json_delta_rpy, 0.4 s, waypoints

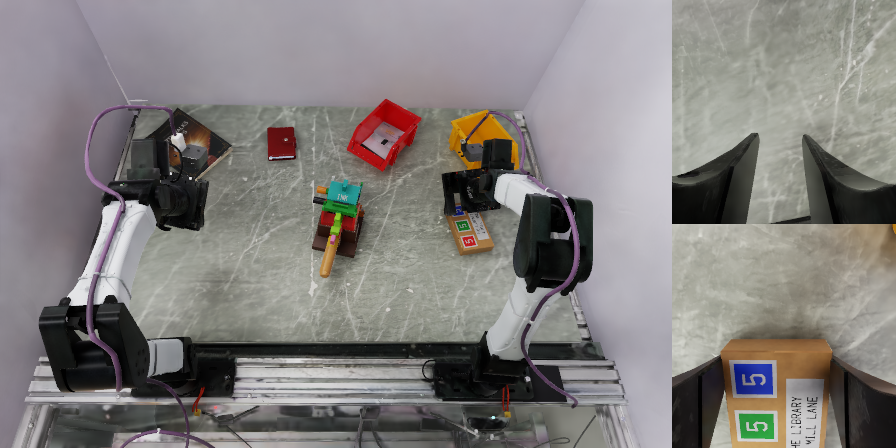R 420 -321 24, 51 11 -85, 19 -98 -1, 80. L 297 303 150, 54 -14 -83, -24 -97 0, 37. Camera -200 28 953, 52 -3 -85, 0 -100 3

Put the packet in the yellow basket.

{"right": {"position": {"x": -0.2, "y": 1.0, "z": 22.2}, "grip": 0.42}, "left": {"position": {"x": 0.0, "y": -0.1, "z": -0.1}, "grip": 0.42}}
